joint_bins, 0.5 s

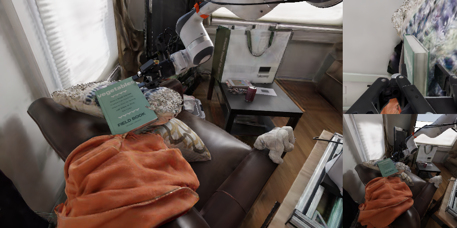R joints -3 47 12 -91 90 122 122, 736 271 443, 29 91 -28, 13 -33 -94, 46. Camera 138 659 798, 57 -57 -59, -68 -73 4

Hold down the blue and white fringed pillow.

131 132 131 134 128 132 130 132
